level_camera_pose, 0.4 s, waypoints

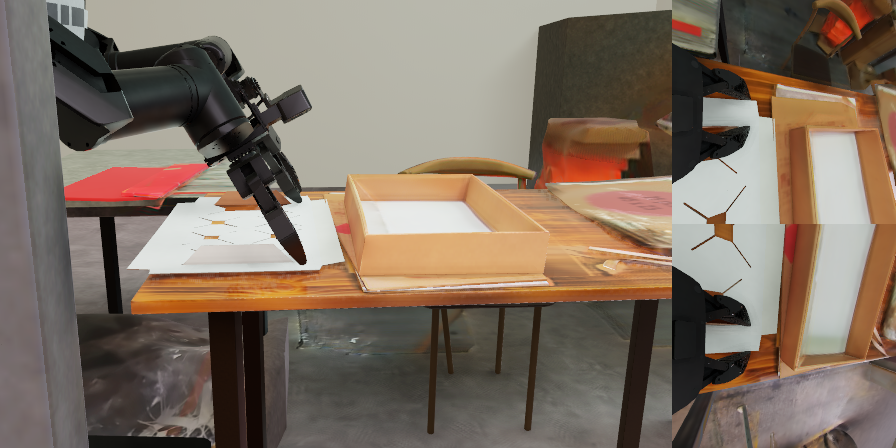R -52 274 875, 51 85 -15, 7 -21 -97, 49. L -83 275 1337, 50 84 22, 8 21 -97, 51. Camera 292, 0 25 97, 100 0 0
R487569469551585485507479403049 L479569584550584522508521403051

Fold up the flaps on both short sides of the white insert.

R488570465551586497507493400058 L479570588550586509508506400058
